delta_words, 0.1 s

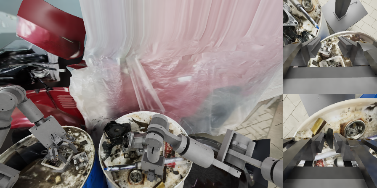R 48 723 309, 3 99 11, -96 0 28, 23. L -341 597 349, 33 93 -13, -57 9 -81, 44. Base. Camera 786, -1 58 82, 100 1 0

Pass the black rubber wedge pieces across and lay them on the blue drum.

R right 6 up 6 ccw 8 close 23 L right 0 close 1 B500500500
